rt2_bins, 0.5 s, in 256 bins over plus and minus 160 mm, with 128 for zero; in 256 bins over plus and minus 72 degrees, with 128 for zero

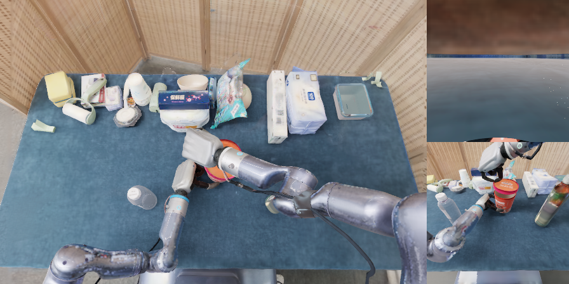R 458 10 159, -2 -2 -100, 36 93 -3, 1, tips -21 102 110, -37 114 130, -34 79 81, -47 80 67, -56 85 47. L 435 -13 36, 26 -95 -17, 97 26 -1, 82, tips 28 76 133, 39 151 135, 33 86 75, 49 85 63, 61 85 46. Camera 231 -14 828, 36 0 -93, 3 -100 1

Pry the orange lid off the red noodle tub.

0 128 129 132 127 128 128 255 128 128 128 128 128 128 128 128 128 128 128 128 128 128 128 128 128 128 128 128 128 165 128 128 128 128 128 128 128 128 128 128 128 128 128 128 128
